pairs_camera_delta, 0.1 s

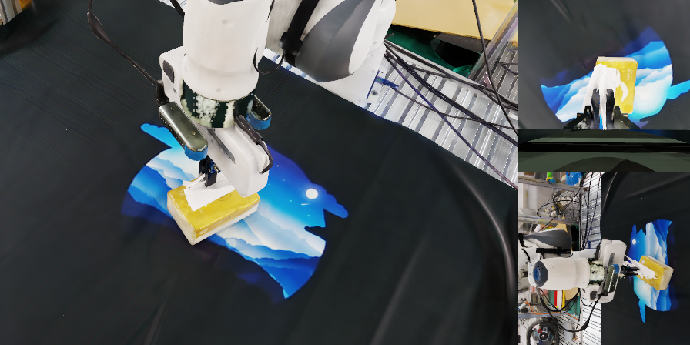R -75 4 739, -15 60 79, -59 -69 41, 5. Camera 765, 14 -59 -79

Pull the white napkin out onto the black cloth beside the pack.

position x=+4 y=-2 z=+0 rotation rx=+0.3 ry=+0.4 rz=+0.1 grip=-5
